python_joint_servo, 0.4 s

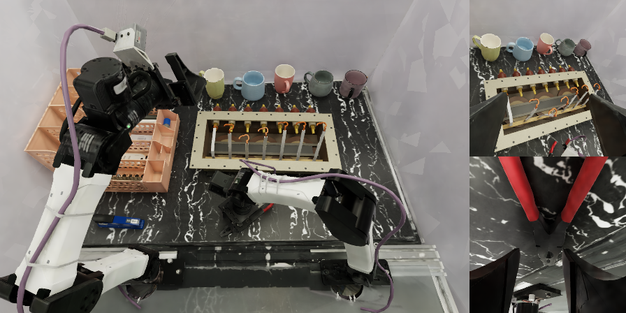R joints 62 115 80 -53 -2 113, 145 61 25, -1 5 -100, -77 -64 -2, 49. L joints -18 70 93 -31 6 -22, 333 156 451, 90 -41 -14, -33 -86 38, 91. Camera -94 31 847, 51 2 -86, 1 -100 -2
right.servo_j([1.087, 2.007, 1.399, -0.923, -0.033, 1.979])
right.gripper.move(0.049)
left.servo_j([-0.319, 1.222, 1.621, -0.546, 0.099, -0.379])
left.gripper.move(0.091)

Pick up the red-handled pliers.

right.servo_j([1.089, 2.011, 1.388, -0.946, -0.019, 1.972])
right.gripper.move(0.051)
